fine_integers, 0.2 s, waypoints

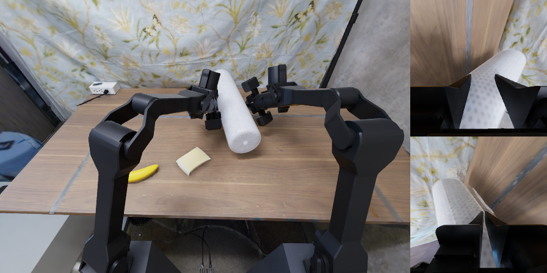R 561 -138 107, 69 38 -61, -44 -45 -78, 3. L 539 -5 114, 76 -26 -60, 64 13 76, 45. Camera -50 21 542, 69 2 -72, 2 -100 -2
56075,-13839,10729,-20897,9912,-6656,251,53938,-539,11419,15861,16027,4909,4500

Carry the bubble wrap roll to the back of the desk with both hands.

55796,-12766,11215,-20895,9631,-6421,340,53629,-1352,12032,15989,15754,4718,4473
